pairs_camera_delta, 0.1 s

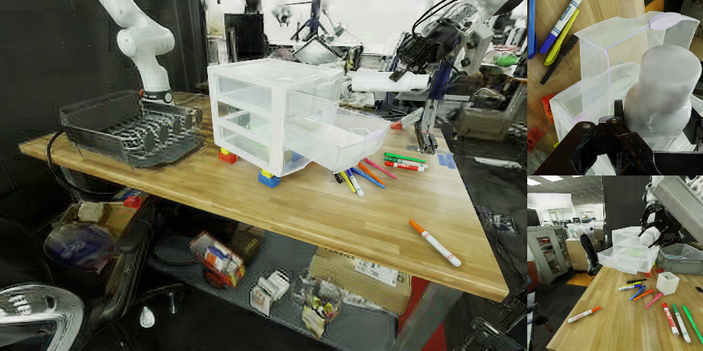R 345 -239 668, -70 70 15, -46 -28 -84, 49. Camera 445, 1 -84 -54

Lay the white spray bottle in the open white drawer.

position x=-7 y=-1 z=-24 rotation rx=+8.9 ry=-6.9 rz=-9.4 grip=-39
